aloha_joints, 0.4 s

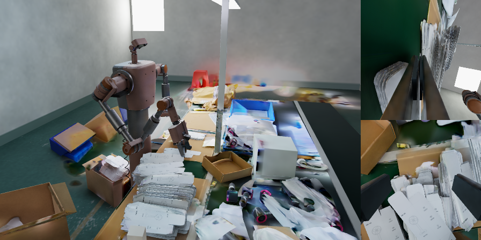R joints 135 -80 -86 -101 7 127 0, 505 -386 230, 34 -2 -94, -7 -100 -1, 78. L joints -94 -95 147 -87 -27 31 -61, 404 -133 55, 28 -87 -41, 14 -39 91, 2. Camera 944 -1676 907, -32 88 -34, 94 34 0
[-1.637, -1.661, 2.569, -1.519, -0.469, 0.543, -1.073, 0.02, 2.363, -1.403, -1.501, -1.758, 0.125, 2.214, 0.004, 1.00]

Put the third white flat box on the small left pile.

[-1.638, -1.665, 2.568, -1.542, -0.445, 0.575, -1.088, 0.00, 2.363, -1.403, -1.501, -1.758, 0.125, 2.214, 0.004, 1.00]
